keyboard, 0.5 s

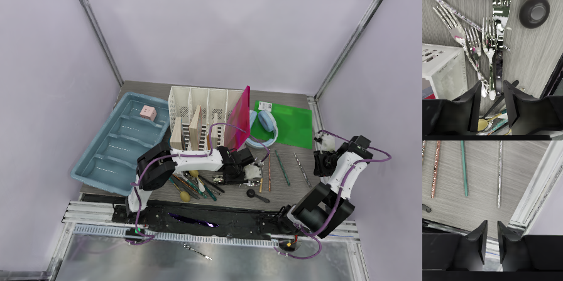R 452 833 355, -10 91 40, 97 1 23, 17. L 102 925 358, 33 94 9, 2 8 -100, 35. Camera 978, 1 86 51, 100 -2 0

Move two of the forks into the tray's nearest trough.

L> r1 x1
